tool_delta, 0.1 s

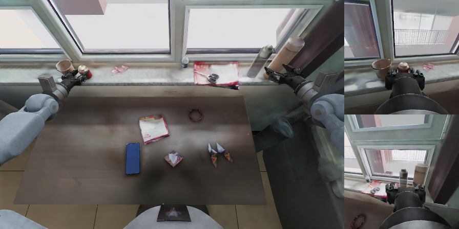R 442 573 499, -17 38 91, 98 0 18, 81. L -466 690 578, 16 38 91, 98 0 -17, 51. Camera 906, 0 91 43, 100 1 0

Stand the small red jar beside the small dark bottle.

R500500500500500500499 L500500500500500500483
